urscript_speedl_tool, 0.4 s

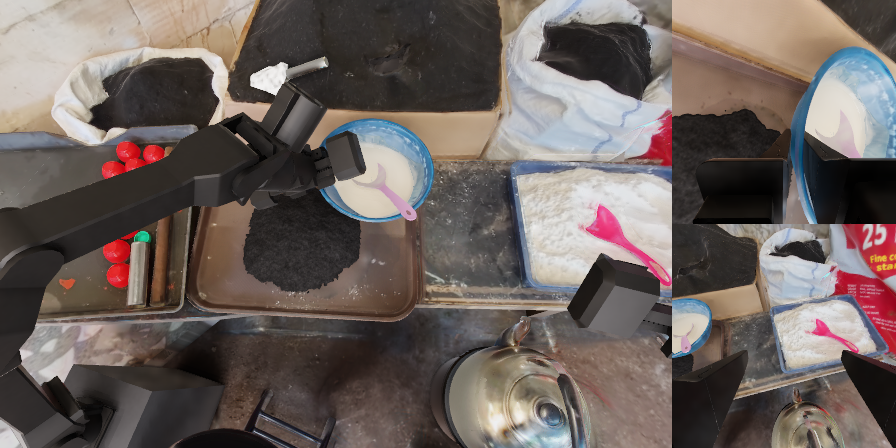R 311 358 92, 18 66 73, 97 1 -25, 85. L -23 533 305, 39 82 41, 88 -46 10, 5. Camera 628, 0 92 38, 100 0 0

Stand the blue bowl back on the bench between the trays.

speedl(in_tool([0.000, 0.000, 0.000, 0.00, 0.00, 0.00]), a=5) # right
rq_move(0) # right
speedl(in_tool([-0.027, 0.028, 0.002, 0.00, 0.00, 0.00]), a=5) # left
rq_move(255) # left
